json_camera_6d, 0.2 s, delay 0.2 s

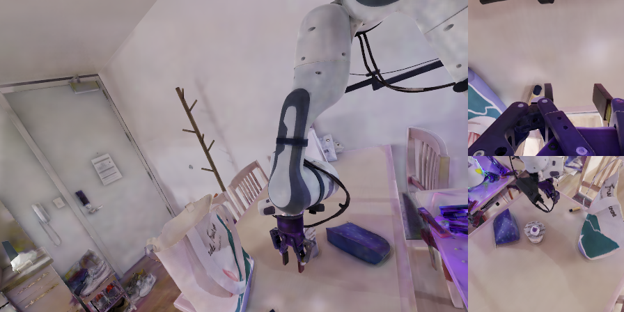R 176 322 588, 11 99 12, 66 2 -75, 47. Camera 613, -39 -89 -23
{"arm": {"position": [0.176, 0.322, 0.588], "rotation": [0.739, -0.162, 0.653, 0.665, 0.022, -0.747], "gripper": 0.047}}

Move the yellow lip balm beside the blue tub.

{"arm": {"position": [0.121, 0.388, 0.585], "rotation": [0.880, -0.027, 0.474, 0.475, 0.083, -0.876], "gripper": 0.048}}
